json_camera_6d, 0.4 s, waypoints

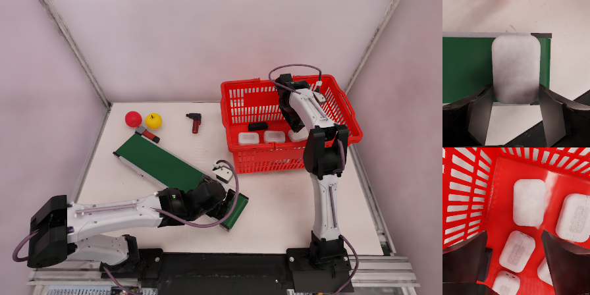R 301 -107 996, 54 20 82, 35 83 -44, 78. L -6 174 792, 45 -10 89, 83 41 -38, 60. Camera 872, -2 -56 -83
{"right": {"position": [0.301, -0.107, 0.996], "rotation": [0.763, -0.525, -0.376, 0.354, 0.827, -0.437], "gripper": 0.078}, "left": {"position": [-0.006, 0.174, 0.792], "rotation": [0.325, -0.906, -0.270, 0.830, 0.410, -0.377], "gripper": 0.060}}

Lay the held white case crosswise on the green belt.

{"right": {"position": [0.317, -0.093, 1.009], "rotation": [0.732, -0.542, -0.413, 0.326, 0.811, -0.486], "gripper": 0.078}, "left": {"position": [-0.006, 0.174, 0.792], "rotation": [0.325, -0.906, -0.270, 0.830, 0.410, -0.377], "gripper": 0.019}}
